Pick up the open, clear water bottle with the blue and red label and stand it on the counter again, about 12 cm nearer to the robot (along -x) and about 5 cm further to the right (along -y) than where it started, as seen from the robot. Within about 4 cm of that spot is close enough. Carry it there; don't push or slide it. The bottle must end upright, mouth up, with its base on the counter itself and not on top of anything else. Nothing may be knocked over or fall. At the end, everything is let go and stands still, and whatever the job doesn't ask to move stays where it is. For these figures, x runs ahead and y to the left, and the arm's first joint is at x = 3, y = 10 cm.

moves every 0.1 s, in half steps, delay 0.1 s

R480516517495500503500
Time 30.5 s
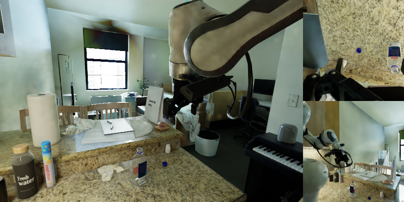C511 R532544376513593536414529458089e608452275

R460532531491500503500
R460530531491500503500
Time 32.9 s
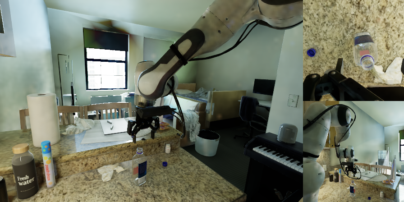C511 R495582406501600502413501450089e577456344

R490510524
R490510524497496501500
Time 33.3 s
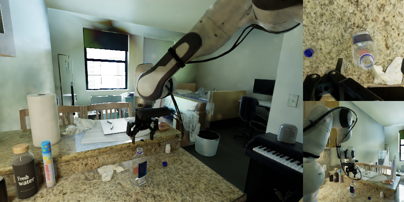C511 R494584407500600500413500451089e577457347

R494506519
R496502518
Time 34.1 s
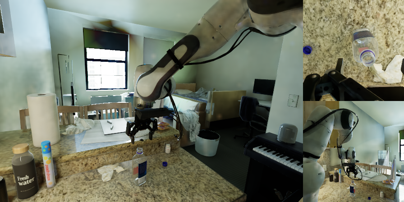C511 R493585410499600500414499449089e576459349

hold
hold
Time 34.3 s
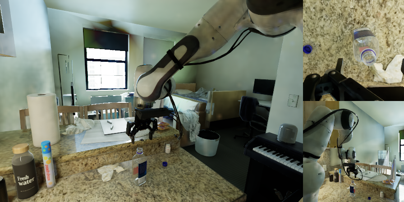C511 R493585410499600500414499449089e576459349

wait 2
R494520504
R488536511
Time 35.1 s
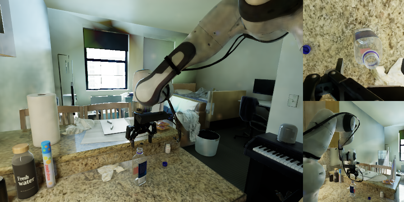C511 R493590411501600499415501447089e574462353

R484528510503506503500
R487524506503506503500
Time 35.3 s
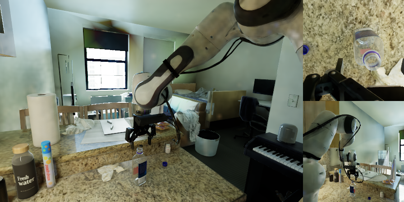C511 R492593412502600499415501447089e573464355

R488522505503506503500
R489520503503506505500
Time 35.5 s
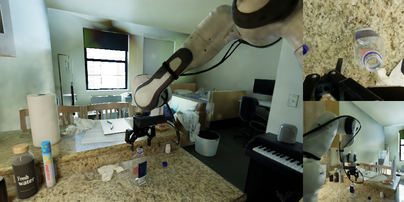C511 R492595413502600499415501447089e572465356

R489520503503506505500
R491518503503508503500
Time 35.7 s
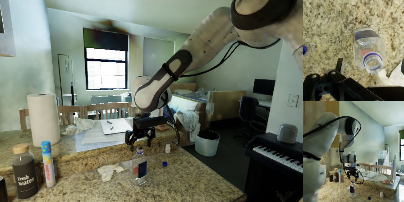C511 R492596413502600498416501446089e572465356

R491514503503508503460
R489508503503508503460
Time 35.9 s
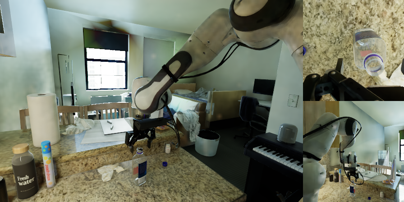C511 R492597413502600498416500446089e572466357

R489504503503506503460
R491500503505506504460
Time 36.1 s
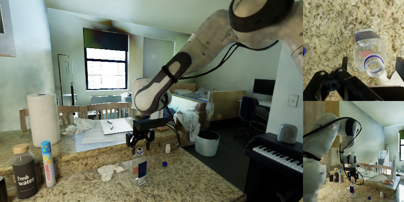C511 R492598413502600498415501447070e571467357

R491500503505506504460
R491500503503508505460
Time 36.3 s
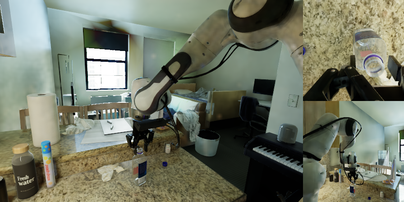C511 R491598413502600499415501447049e571467357

R494502500503506503460
R498502499501504503467
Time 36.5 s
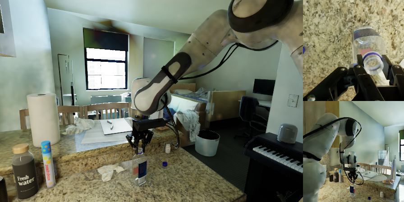C511 R491598413501600499415500448034e571467357

R501502498500502500477
R503502497500500500479
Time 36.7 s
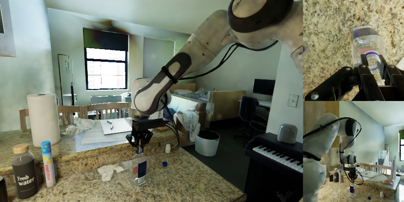C511 R490598413500600500414500449022e571467357

R503502497500500500479
R503502497500500500479
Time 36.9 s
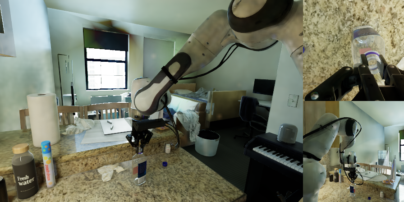C511 R490598413500600500414500449022e571467357

R503502497
R503502497
R504502495
R504502495
R504502495
R504502495
R504502495
R504502495
R504502495
R504502495
R504502495
R504502495
R504480495
R504458495
R531436474
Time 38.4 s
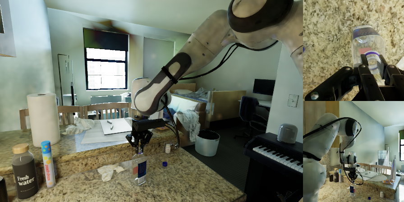C511 R490598414500600500414500449022e571466357

R559418454
R582424434
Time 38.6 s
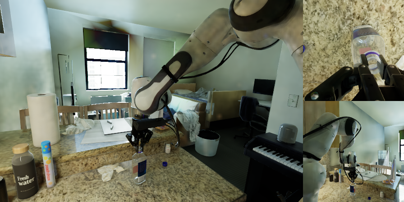C511 R491596413499600501414500450022e572465356

R598438427
R599456427
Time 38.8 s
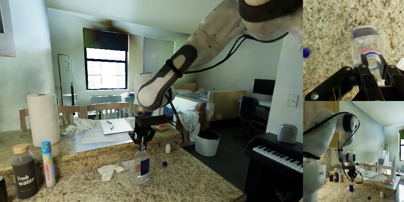C511 R495592409500600501413500451022e575461351

R592478431
R583490439
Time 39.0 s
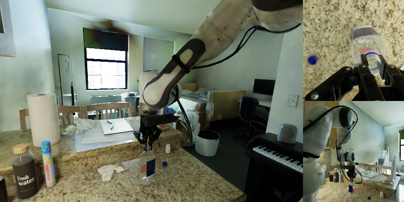C511 R500590406501600500413501451022e577457347

R570496445
R557496453
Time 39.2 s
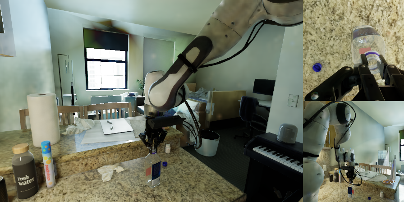C511 R506590401501600500413501451022e580454343

R542492467
R531492476
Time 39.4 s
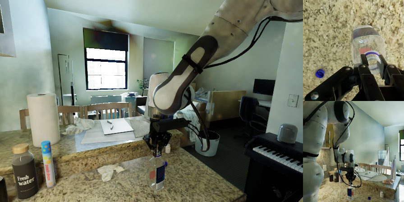C511 R511592398501600500413501451022e581453340

R523494482499494504490
R518498485499494504490
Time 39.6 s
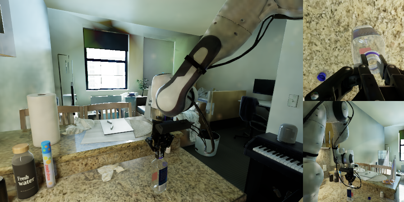C511 R514593396501600500413501451022e582452338

R514498488
R512498489
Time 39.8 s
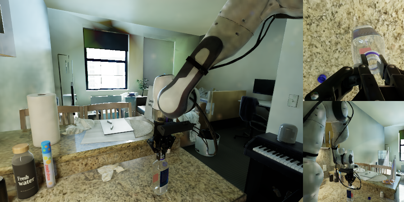C511 R515594395501600500413501451022e582451338

R509498492
R506500496
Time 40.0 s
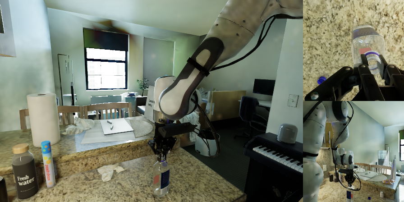C511 R516595394501600500413501451022e582451338

R504498499
R504496501
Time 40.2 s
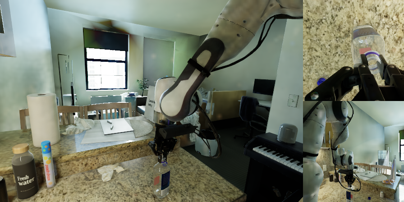C511 R516596393500600500413500451022e582451338

R501494503
R501492504
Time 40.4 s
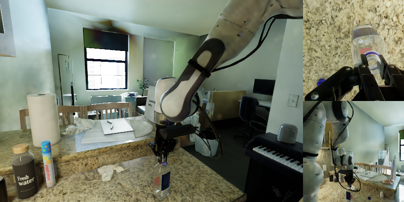C511 R516596393500600500413500451022e582451338

R500492506
R500490506
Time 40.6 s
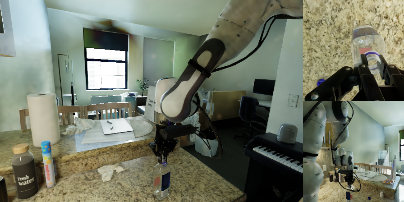C511 R516596393500600500413500450022e582451338

R501490504
R497492503
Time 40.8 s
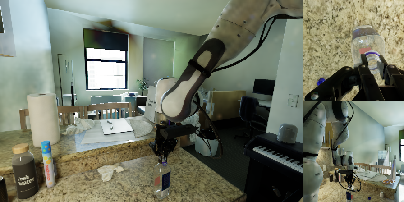C511 R517596393500600500414500450022e582451338

R496492501
R496492499
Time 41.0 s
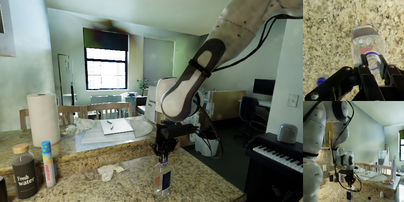C511 R517596394500600500414500449022e582451338

R496494499
R498496499
